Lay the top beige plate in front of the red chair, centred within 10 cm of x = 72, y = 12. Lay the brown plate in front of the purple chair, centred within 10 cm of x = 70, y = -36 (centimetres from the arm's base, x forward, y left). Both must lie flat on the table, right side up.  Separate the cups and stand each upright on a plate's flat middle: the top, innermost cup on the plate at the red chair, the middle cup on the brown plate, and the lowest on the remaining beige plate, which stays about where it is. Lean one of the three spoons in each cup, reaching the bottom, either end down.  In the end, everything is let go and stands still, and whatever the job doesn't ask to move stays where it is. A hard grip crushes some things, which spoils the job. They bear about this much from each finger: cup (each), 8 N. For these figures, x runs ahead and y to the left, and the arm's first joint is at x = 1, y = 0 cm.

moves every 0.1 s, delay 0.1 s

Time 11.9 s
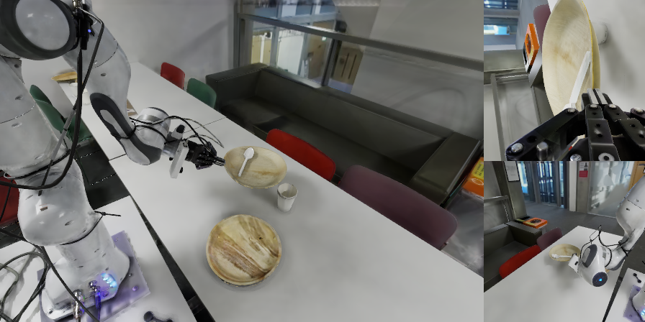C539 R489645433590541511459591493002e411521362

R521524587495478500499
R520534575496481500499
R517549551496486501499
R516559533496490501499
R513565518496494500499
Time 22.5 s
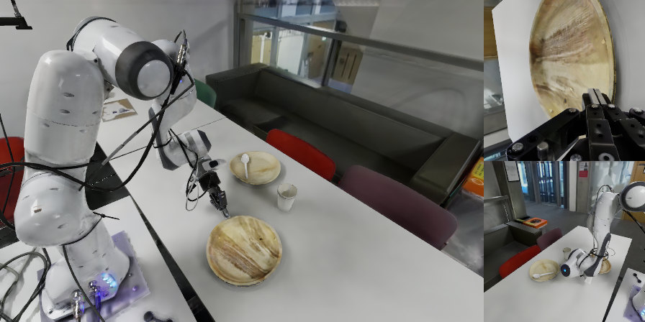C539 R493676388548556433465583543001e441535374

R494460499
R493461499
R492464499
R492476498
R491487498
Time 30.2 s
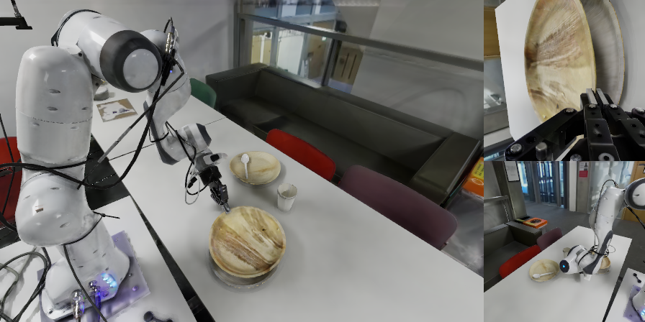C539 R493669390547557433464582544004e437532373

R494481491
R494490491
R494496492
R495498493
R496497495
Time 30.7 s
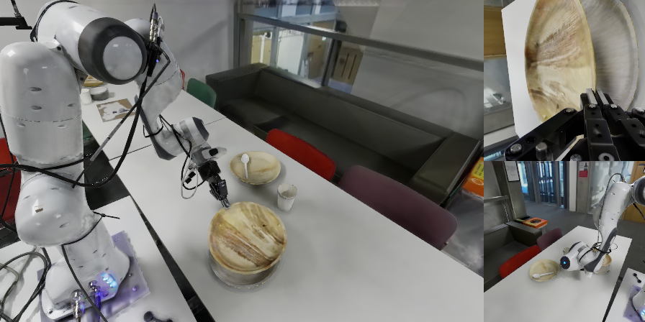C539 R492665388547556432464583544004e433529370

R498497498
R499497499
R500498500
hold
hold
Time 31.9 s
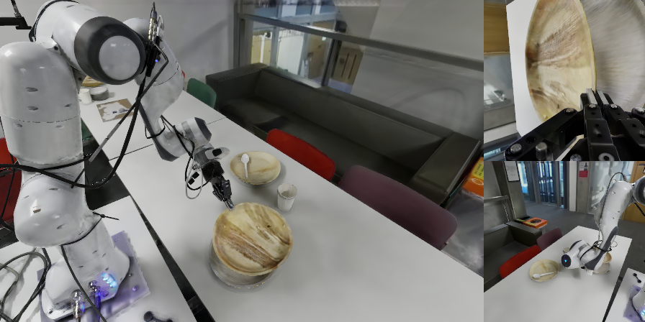C539 R502663386551555435461583540004e434529368

R593514495504477504497
R594519496504475504497
R593523498503474505497
R592527500503473505497
R592529501502472505497
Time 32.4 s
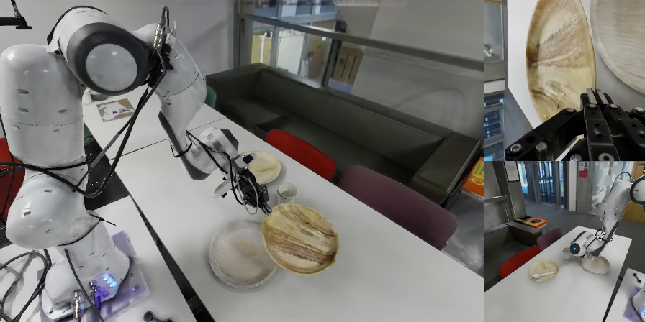C539 R535664382566559454448581529004e443531361

R591530501502473505497
R589532501502474505497
R569544502502479505497
R550555504501484504497
R528560507501490504497
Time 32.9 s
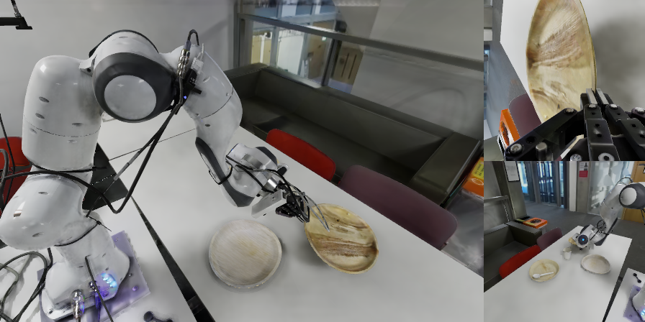C539 R564669379574561474440579514004e456540357

R514559511501493503497
R507549512502496502497
R504539510503497501497
R503527509503498501497
R502521508503498500497
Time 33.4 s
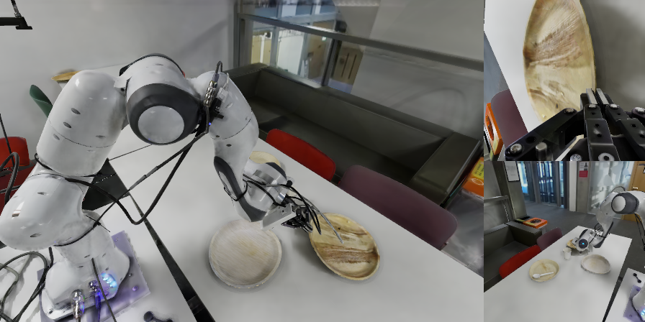C539 R567681380574563476438577511004e464548357

R500519507503498501497
R499519506503498501497
R498519506503498501514
R498519506503498501513
R498517506502499501512
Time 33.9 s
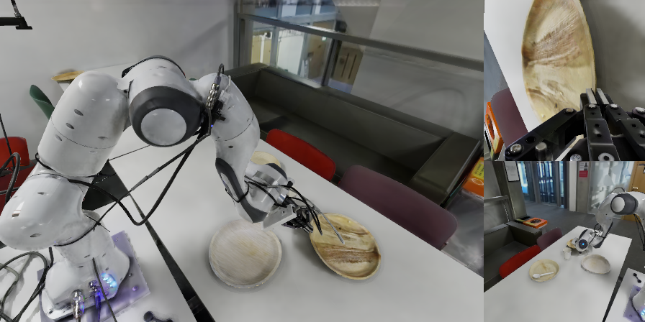C539 R567683380574563478438577511014e465550358

R500512504
R502505502
R502499500
R501496499
R500496498
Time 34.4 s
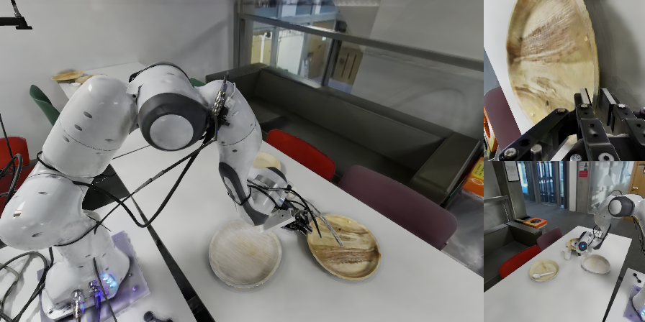C539 R568687382574564479437577512017e467552359

R499497498
R498497499
R498497499
R498497499
R498497499
R498497499
R497498499
R497499499
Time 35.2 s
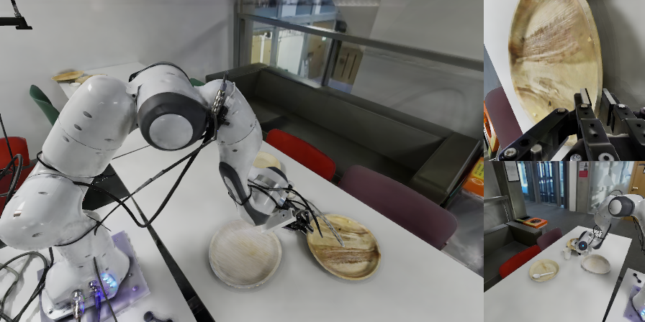C539 R568686381574564479437577512017e467552359

R497499499
R498500499
hold
hold
hold
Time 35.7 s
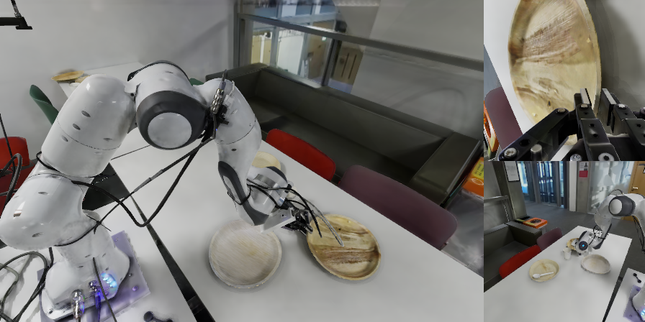C539 R567686381574564479437577511017e466551359

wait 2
R491498503
R482496505
R475488507
R472480508
R475460508501502500500
R478443507502504500500
R483443508503507503500
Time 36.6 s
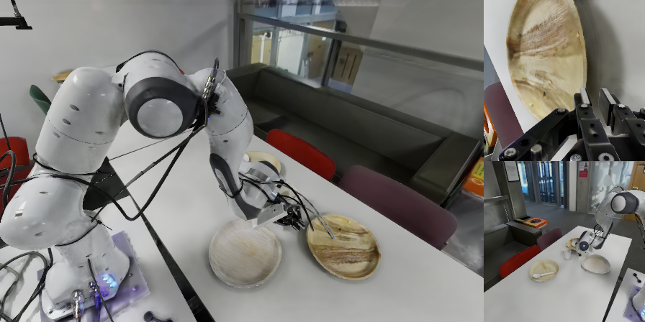C539 R559680385573565480436576513017e460545359

R486450510504508507500
R488462512505508509500
R490471513506508511500
R492482514506509512528
R493490516507509512528
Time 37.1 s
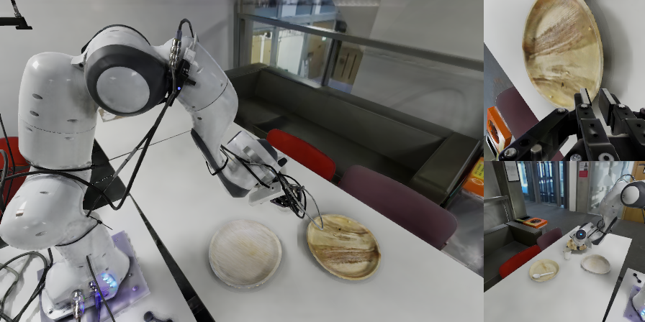C539 R556663389565572477433569527019e451535358

R494495517508509513525
R496497518508509513515
R499498517509510513506
R501498517509510512500
R502498516508510512500
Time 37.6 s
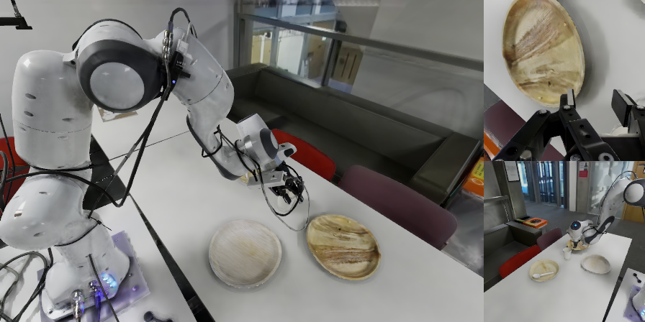C539 R552661396551583478429555544044e449534357

R502499516508510513500
R500499522510514517500
R499499528513517520500
R499500534515519523500
R499501537517520524500
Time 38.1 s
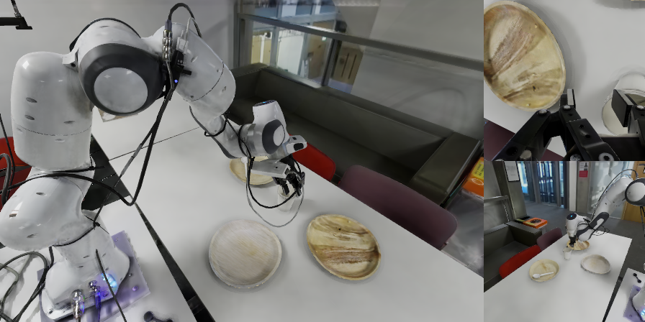C539 R550658403531593482432535565044e450535356

R500506539518520525500
R500510540519520525500
R502522532515514520500
R503532525512509515500
R503529516508504511500
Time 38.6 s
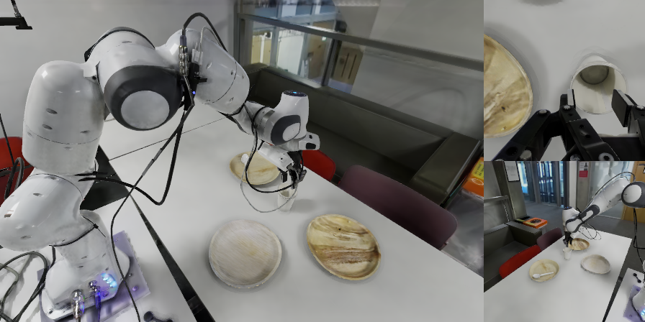C539 R549659414507600495445508583044e457540355

R502521512506502508500
R503510510504501506500
R503503508504500505500
R502501508503500504500
R501501506503500504500
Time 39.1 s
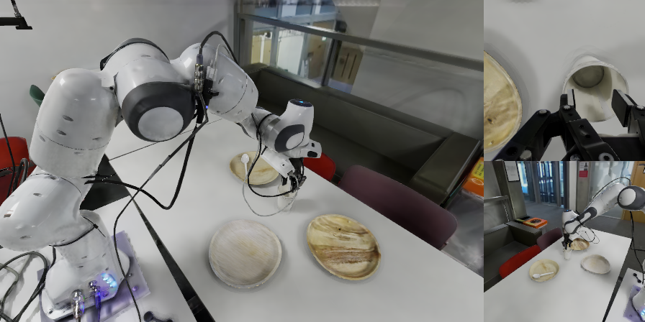C539 R549664415503600498447504585044e461544355

R501502505503499504500
R501503502502499503500
R501503501
R500502500
hold
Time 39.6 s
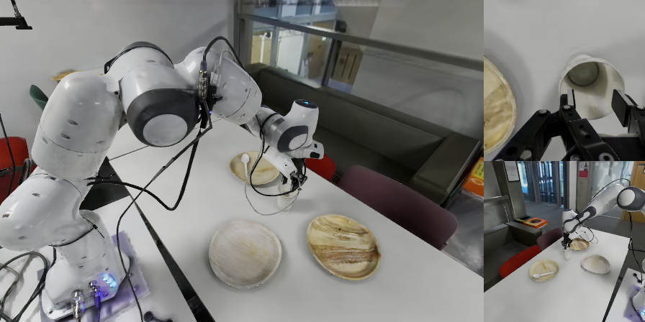C539 R549665416500600500447499585044e462545355

hold
R499498500
R499498499
R499499499
R499499499
R499499499
R499499499
R499499499
R500506499
R500511499
R501513499
R501517499
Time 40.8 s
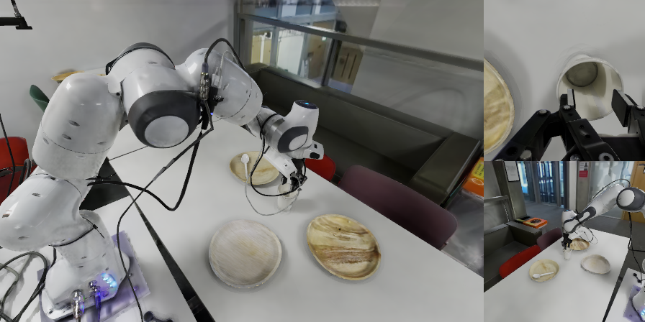C539 R549666417499600500446499584044e463546355

R502518499
R503518499
R504517500
R505514501
R506513502500500497500
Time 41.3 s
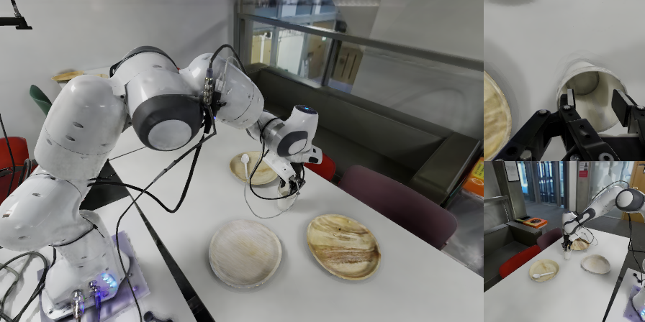C539 R548670416497600500447498585044e464548355

R507512502500500497500
R507512502500500497500
R508512502500500496500
R508511502500500496500
R508510502500500497500
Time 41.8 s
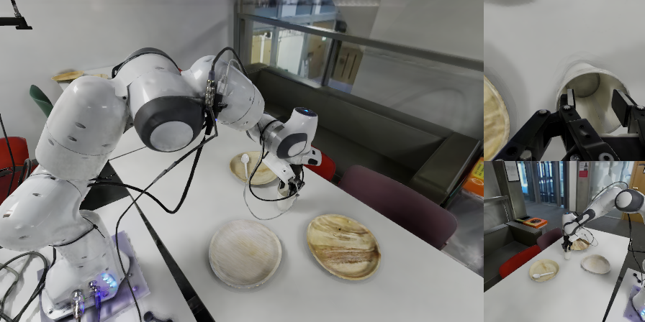C539 R548671416497600500447498585044e465548355

R507510502500500497500
R507510501500500497500
R506509501
R504507500
R503504500
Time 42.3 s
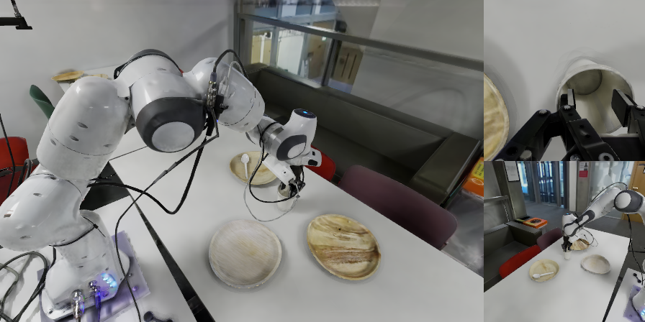C539 R549673417499600500446499584044e465549356

R501501500
R501500499
hold
hold
hold
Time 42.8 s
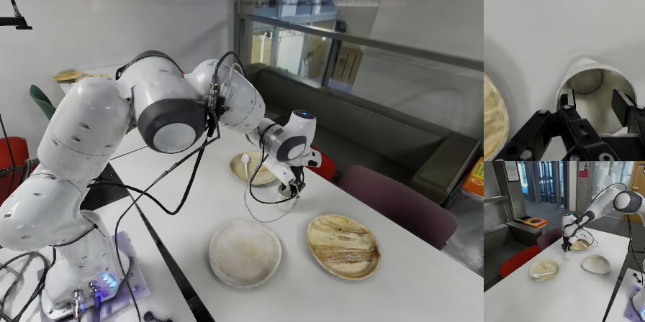C539 R549673416500600500446500584044e465549356

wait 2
R500490500
R500479500
R499461500
R497445500
R494433499
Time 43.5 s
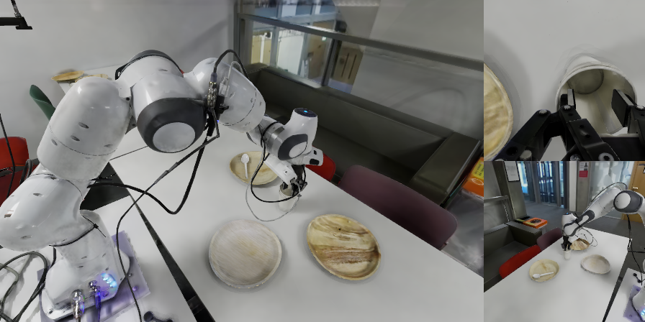C539 R551670417501600500447501585044e465548356

R490427500
R488436499501499503500
R487448499501498503500
R487467498502497504500
R487481499502497504500
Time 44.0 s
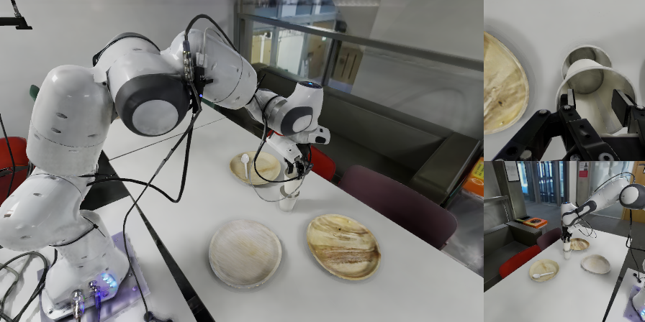C539 R553649417503600498449503586044e458541356

R488489499502497504500
R488492500502497504500
R488492500502497504500
R488492500502497504500
R490492500502497503500
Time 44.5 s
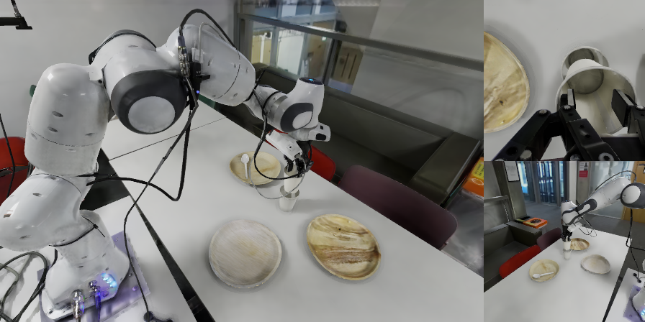C539 R551648417501600499448502585044e457540355

R493493499
R495495498
R496498498
R497500499
R499501500
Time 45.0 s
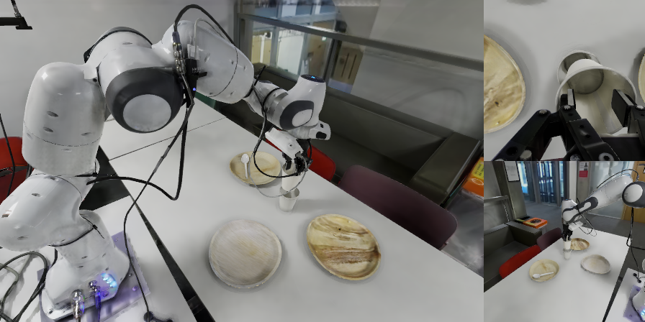C539 R549646416499600500446500584044e456539354

R500501500
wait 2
R502500500
R502500501
R502500501
R502500501
R502500501
R502500501
R497501513
R493501525
R485502548
R479504567
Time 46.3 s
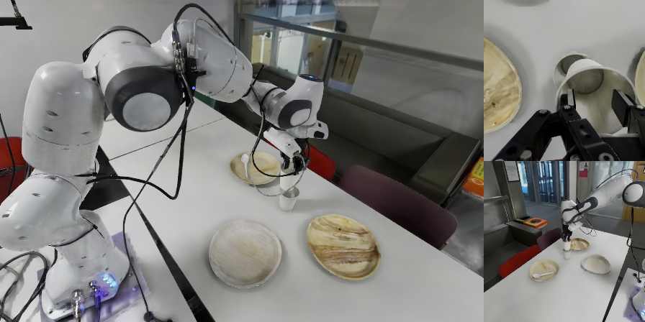C539 R547646420499600500445500583044e455539357

R475505582
R474507589
R476509589499501500500
R478510586
R481514583497501500500
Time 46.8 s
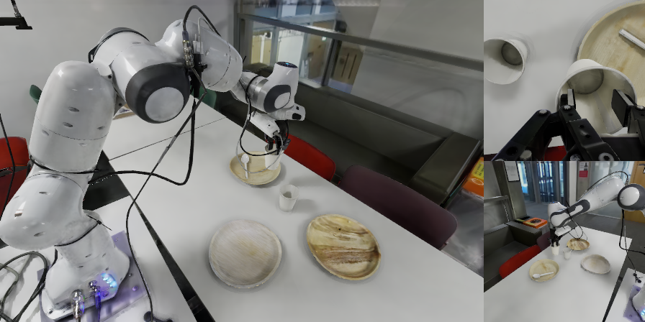C539 R533646453499600503444497583044e455543368

R483518581496502499500
R488536571496502499500
R492553561496502499500
R500564540496502499500
R506569524496503499500
